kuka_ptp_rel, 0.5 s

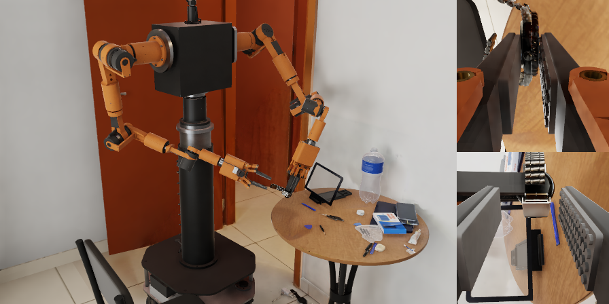R joints 81 -100 -112 -78 46 8 15, 374 56 128, 79 50 -34, -16 -36 -92, 35. L joints -124 -80 147 -83 -54 83 149, 449 119 113, -16 -37 -91, 34 85 -41, 11. Torso joints 60. Base. Camera 1561 -1242 898, -69 64 -34, 68 74 0

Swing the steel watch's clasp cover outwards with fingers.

R: PTP_REL {A1 -1.22, A2 0.60, A3 -0.01, A4 -1.46, A5 0.00, A6 0.17, A7 -0.05}
R: GRIP(36.3)
L: GRIP(4.2)
